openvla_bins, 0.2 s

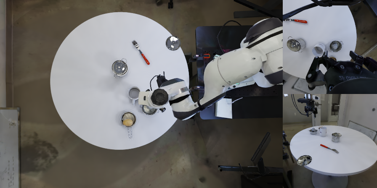R 72 42 1227, -1 8 100, 65 76 -6, 88. Camera 1430, 0 -7 -100

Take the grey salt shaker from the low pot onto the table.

128 136 159 130 128 119 255
